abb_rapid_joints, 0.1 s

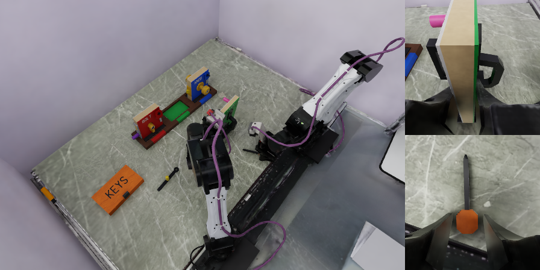R joints 77 74 28 -23 29 48, 105 -95 18, 54 22 -81, 40 -92 1, 46. L joints -35 116 44 66 52 8, 291 -59 99, 6 -100 -4, -100 -6 -6, 20. Camera -47 446 939, 36 -41 -84, -75 -67 0
T_ROB_R: MoveAbsJ [77.4,73.6,28.3,-23.2,28.8,48.0], vmax, fine, tool0;
T_ROB_R: g_MoveTo 46.5;
T_ROB_L: MoveAbsJ [-35.3,115.5,43.7,66.1,51.7,8.3], vmax, fine, tool0;
T_ROB_L: g_MoveTo 19.9;

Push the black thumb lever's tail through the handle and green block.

T_ROB_R: MoveAbsJ [77.3,74.1,28.2,-23.9,28.0,48.3], vmax, fine, tool0;
T_ROB_R: g_MoveTo 0.7;
T_ROB_L: g_MoveTo 0.0;
